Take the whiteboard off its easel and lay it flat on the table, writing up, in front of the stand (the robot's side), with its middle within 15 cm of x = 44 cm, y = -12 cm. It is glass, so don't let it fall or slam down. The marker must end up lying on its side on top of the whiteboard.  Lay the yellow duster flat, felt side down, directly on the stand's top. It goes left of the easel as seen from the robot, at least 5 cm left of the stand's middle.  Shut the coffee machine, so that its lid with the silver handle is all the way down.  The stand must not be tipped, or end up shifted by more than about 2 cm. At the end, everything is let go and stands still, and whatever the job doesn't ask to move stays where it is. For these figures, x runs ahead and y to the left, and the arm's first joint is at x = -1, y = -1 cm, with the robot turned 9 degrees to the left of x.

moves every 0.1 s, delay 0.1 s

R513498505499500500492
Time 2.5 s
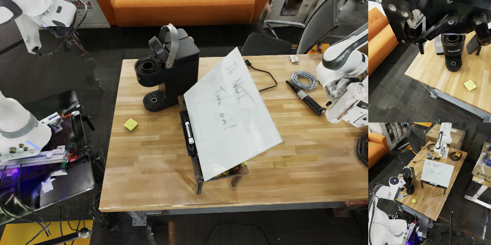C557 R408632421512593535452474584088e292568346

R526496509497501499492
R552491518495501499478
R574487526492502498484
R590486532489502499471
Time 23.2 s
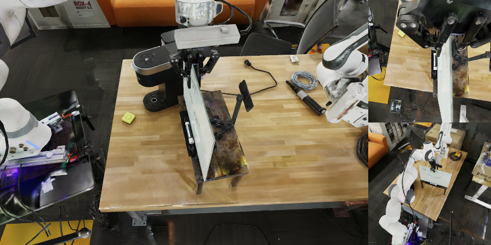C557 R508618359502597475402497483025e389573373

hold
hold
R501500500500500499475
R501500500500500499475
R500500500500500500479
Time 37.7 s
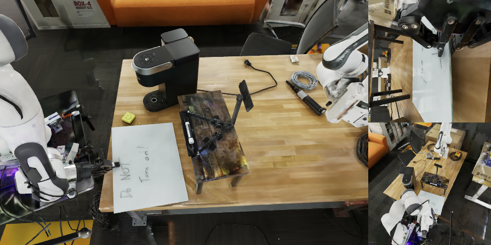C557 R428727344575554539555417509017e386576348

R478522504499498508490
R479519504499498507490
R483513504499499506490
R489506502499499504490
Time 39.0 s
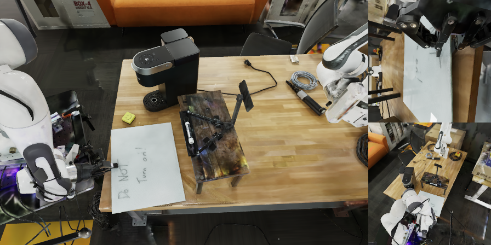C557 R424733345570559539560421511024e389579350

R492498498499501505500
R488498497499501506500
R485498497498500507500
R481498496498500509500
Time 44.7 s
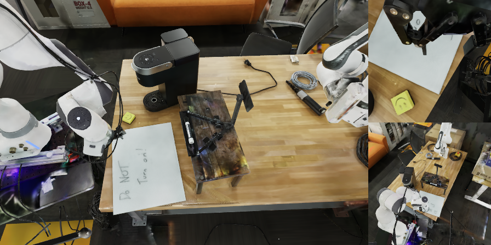C557 R423719369498597525581487557079e367559374

R519505549487481500500e509506523
R518504552488481498500e508506522
R517504555489482496500e507505522
R515503556491483494500e505505521
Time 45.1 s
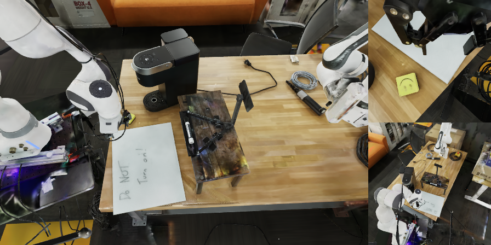C557 R426720384491599511567497574079e369560380

R512502556493484493500e504505519
R509502553494486493500e503504517
R506501548496488494500e503504515
R505501541498490495500e502504513
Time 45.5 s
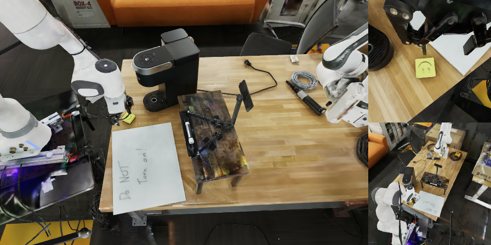C557 R428721403496600501552501585079e369561385

R505500533499492495500e502503511
R505500523499495496500e502503508
R506500513500497497500e502502505
R506500507
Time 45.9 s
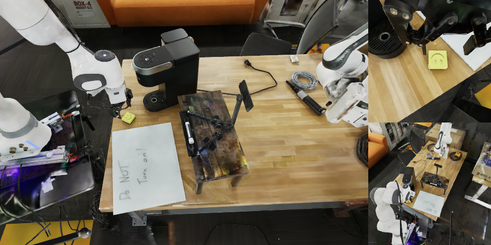C557 R428721410498600500547501588079e369561387

R507500505
R506500504
R506500504
R505500504
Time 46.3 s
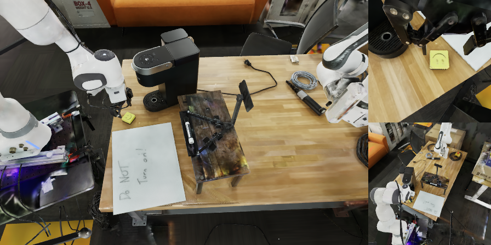C557 R429721411499600500546500589079e369561388

R503501503
R502501501
hold
hold
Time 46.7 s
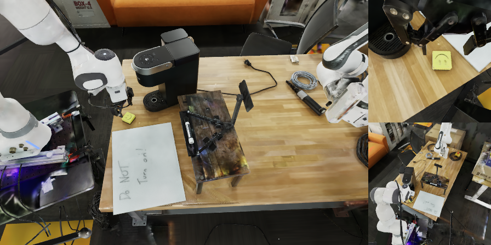C557 R429721412500600500546500589079e370562388

hold
hold
hold
hold
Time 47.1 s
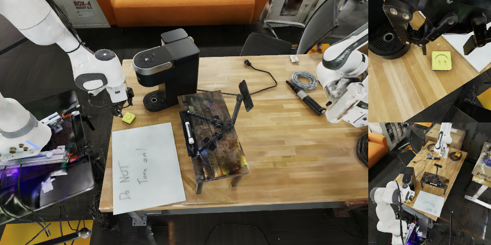C557 R429721412500600500546500589079e370562388

hold
hold
R499516500
R499534500
R499542500
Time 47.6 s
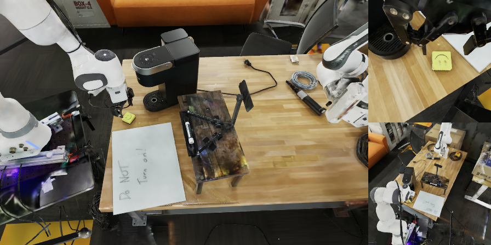C557 R430722411500600500546500589079e371563389

R499546501
R500539503
R501531504
R502519505
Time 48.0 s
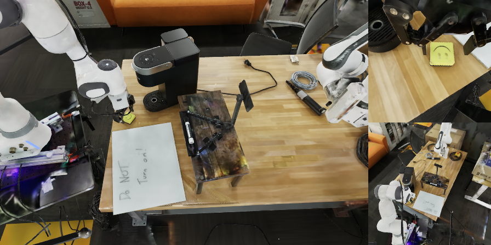C557 R429733410500600499546500589079e380569393

R502510505
R502503505
R501500504
R500500504501501500460
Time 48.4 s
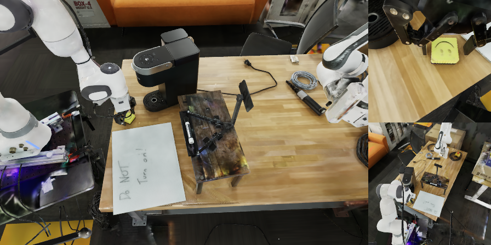C557 R429737411500600499546501589079e383572395

R499500502501501500460
R499500501501500500460
R499500500500500500460
R499500499500500500460
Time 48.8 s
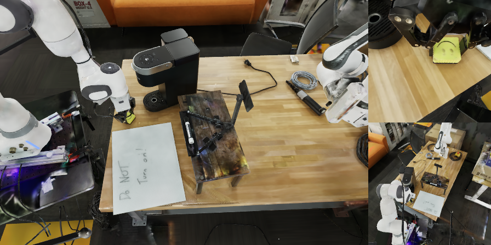C557 R429737412500600500546500589052e383572394

R499500499500500500460
R499500499500500500460
R499500499500500500460
hold
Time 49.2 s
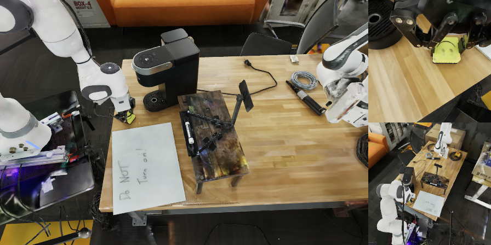C557 R430737412500600500546500589049e383572394

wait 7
R499487499
R500475498
R507458483500502501490
R514443468499505501490
R522433452499507501490
R526428442499508501490
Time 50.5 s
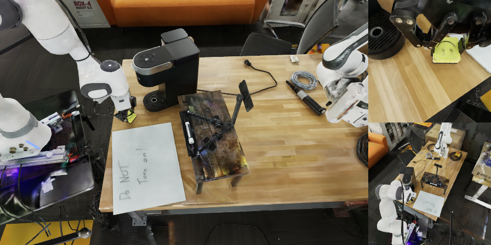C557 R433730407500600500549499587049e379568390

R529428445500510501490
R532430451500511501490
R541433464500512501490
R550436474500513501490
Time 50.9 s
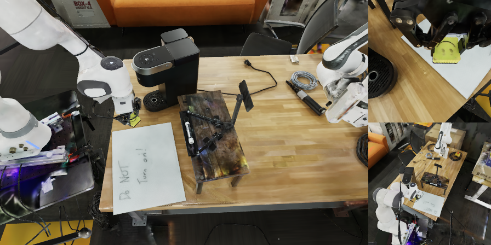C557 R443711391501600501559499581049e368559380

R560438485499515501490
R567441492499518502490
R572445498499521502490
R575450502498522503490
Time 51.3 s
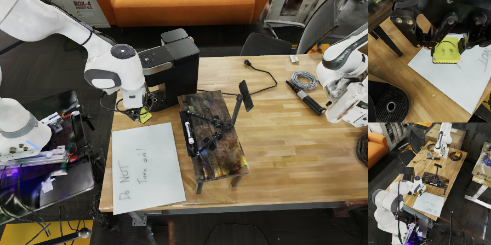C557 R460693385502600502569497572049e364558377

R579461507498523503490
R582470512498524503490
R586481520499525503490
R588489527499526504490
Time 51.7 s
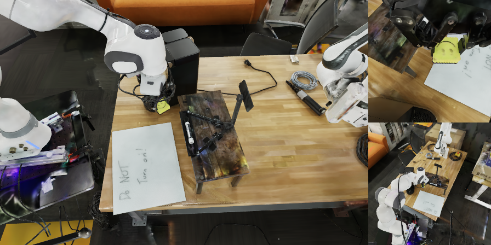C557 R481679386503600501583497556049e372562379

R590495534499527504490
R592499538499527503490
R584504537499525503490
R575509533499522502490
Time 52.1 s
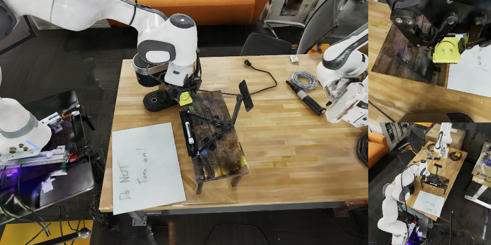C557 R504676394502600501594498534049e388574384

R552517523498515502490
R533522515498509502490
R518523510498505502490
R510520507499504501490
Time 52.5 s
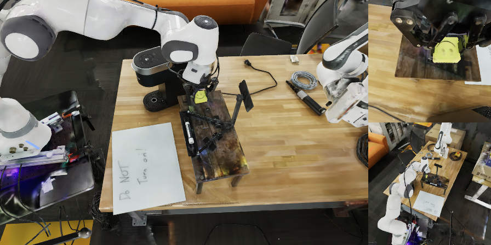C557 R518683399501600501598499522049e400589387

R506512506499504501490
R505505506500503500490
R506499506500503500490
R506498506500503500490
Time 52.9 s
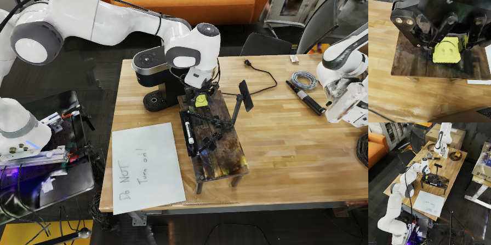C557 R519688399499600500598501521049e403593388

R505498506500503500490
R505498506
R504498506500503500526
R504498506500503500526
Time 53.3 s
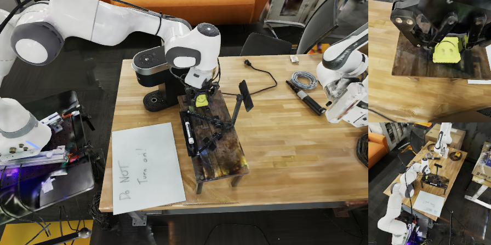C557 R519688399500600501598500521049e403593388

R503499505499502500526
R501499504499501500519
R500498503499501501509
R499497501
